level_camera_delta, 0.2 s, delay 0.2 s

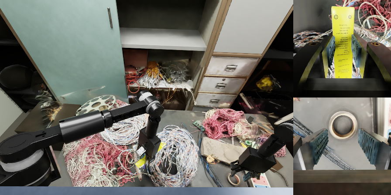R 460 764 217, -4 99 -10, 93 0 -36, 48. L -9 723 280, -13 99 -10, -64 -1 77, 24. Base. Camera 836, 0 70 71, 100 0 0

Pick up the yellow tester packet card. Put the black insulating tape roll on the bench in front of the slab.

R500500500500500500502 L503496497500500500490 B500500500
